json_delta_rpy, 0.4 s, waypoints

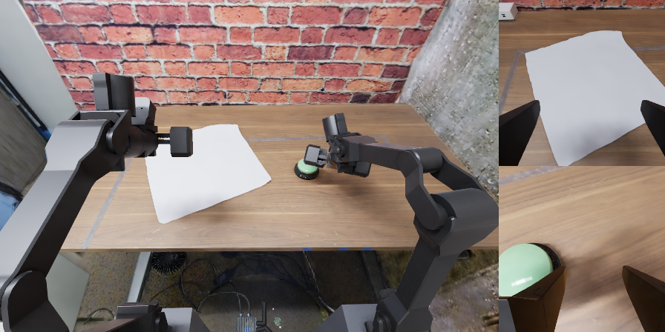R 460 -243 81, 57 -25 -78, -37 -93 3, 49. L 354 246 280, 76 -2 -65, -3 -100 -1, 86. Camera -73 37 642, 69 0 -73, -2 -100 -1

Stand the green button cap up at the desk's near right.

{"right": {"position": {"x": 38.4, "y": 73.9, "z": -0.1}, "rotation": {"roll": 7.7, "pitch": 16.5, "yaw": 11.8}, "grip": 1.00}, "left": {"position": {"x": 0.1, "y": 0.0, "z": 0.3}, "rotation": {"roll": 0.0, "pitch": 0.0, "yaw": 0.1}}}
